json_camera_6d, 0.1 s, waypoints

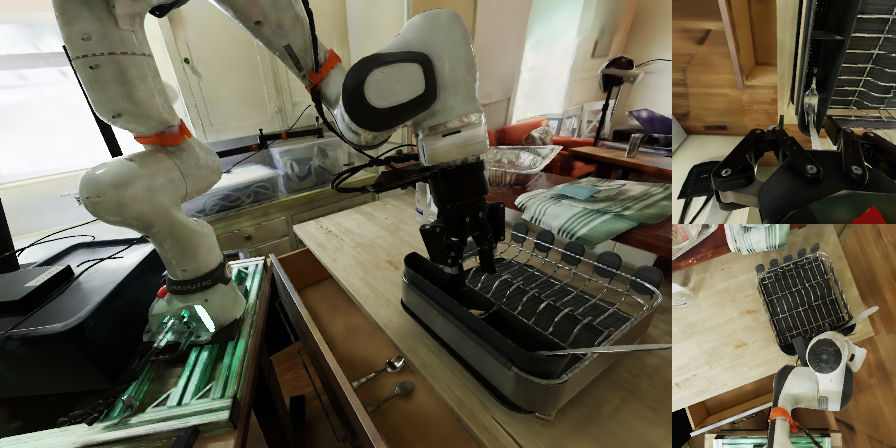R 202 75 401, 23 96 16, 89 -28 36, 58. Camera 497, -11 -89 -44
{"arm": {"position": [0.202, 0.075, 0.401], "rotation": [-0.388, -0.056, 0.920, 0.892, -0.276, 0.359], "gripper": 0.058}}

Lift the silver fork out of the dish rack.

{"arm": {"position": [0.223, 0.083, 0.406], "rotation": [-0.342, -0.044, 0.938, 0.909, -0.268, 0.319], "gripper": 0.059}}
